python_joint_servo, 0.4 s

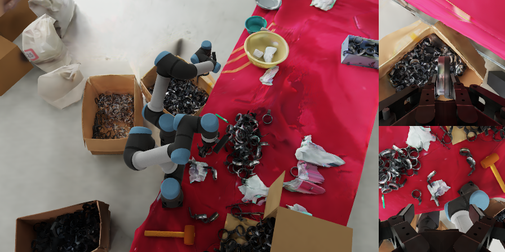R joints -194 -115 68 -45 -90 28, 226 -149 1321, 4 -2 -100, -66 -75 -1, 85. L joints -132 -61 98 -127 -90 48, 311 778 775, 0 0 -100, 0 -100 0, 19. Camera 98 -733 2726, 2 46 -89, 100 -7 -1
right.servo_j([-3.382, -2.004, 1.186, -0.792, -1.579, 0.481])
right.gripper.move(0.085)
left.servo_j([-2.300, -1.066, 1.718, -2.217, -1.574, 0.841])
left.gripper.move(0.019)

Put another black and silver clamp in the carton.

left.servo_j([-2.110, -0.715, 1.695, -2.546, -1.572, 1.030])
left.gripper.move(0.000)
